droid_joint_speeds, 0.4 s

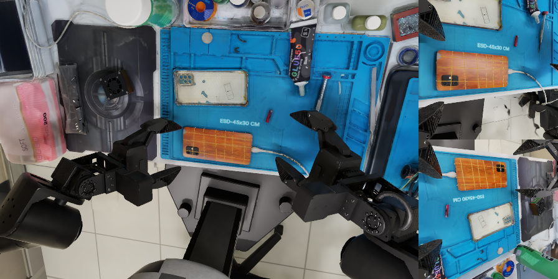R joints 5 -37 11 -133 17 36 78, 331 -114 87, 11 65 -75, 99 -6 9, 92. L joints 8 54 -27 -147 -4 57 -52, 243 91 44, 6 -57 -82, -99 -10 0, 92. Camera 527 -64 733, -34 13 -93, 15 -97 -19

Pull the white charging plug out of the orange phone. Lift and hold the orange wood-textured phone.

[-0.02, -0.20, 0.40, -0.01, -0.10, -0.05, -0.09, 0.00, 0.00, 0.00, 0.00, 0.00, 0.00, 0.00, 0.00, 0.00]
